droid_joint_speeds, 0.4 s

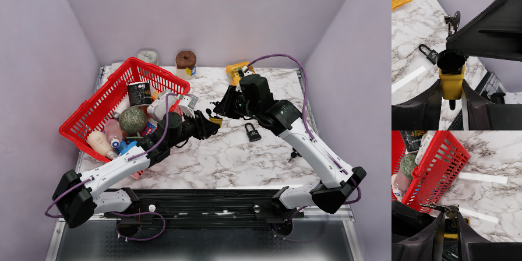R joints 40 80 91 -46 3 40, 289 -42 317, 65 49 -58, 19 -84 -50, 17. L joints -48 68 49 13 6 -38, 248 -25 277, 59 -80 -13, -59 -53 61, 25. Camera -151 56 973, 47 -2 -88, 0 -100 2

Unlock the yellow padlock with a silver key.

[-0.04, -0.08, -0.15, 0.14, -0.12, -0.01, 1.00, -0.01, -0.01, 0.00, 0.01, -0.02, 0.00, 1.00]
